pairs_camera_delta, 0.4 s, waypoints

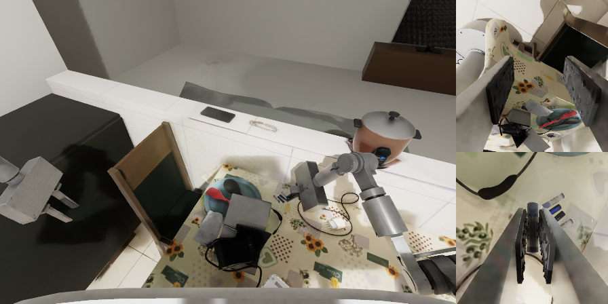R 258 192 893, -30 51 81, -5 -85 52, 9. L -505 191 692, 30 67 68, -12 -68 73, 42. Base. Camera 850, -1 -73 -68

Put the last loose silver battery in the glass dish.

R: position x=+1 y=-15 z=+8 rotation rx=+1.0 ry=+1.6 rz=+2.8 grip=-9 | L: position x=+0 y=-1 z=+0 rotation rx=-0.4 ry=+0.2 rz=+0.5 grip=+1 | base forward=+0 left=+0 turn_left=+0.0
